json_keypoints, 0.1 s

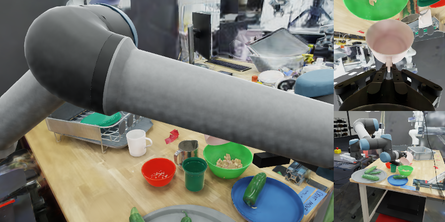R 691 -213 227, 31 95 -10, -93 32 17, 6. Camera 180 -547 521, 55 72 -42, 77 -63 -5
{"arm": {"points": [654.7, -327.0, 239.7, 703.5, -217.6, 225.0, 679.3, -209.3, 229.5]}}

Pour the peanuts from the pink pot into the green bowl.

{"arm": {"points": [654.3, -326.9, 237.8, 698.7, -216.5, 219.4, 684.0, -210.4, 231.5]}}
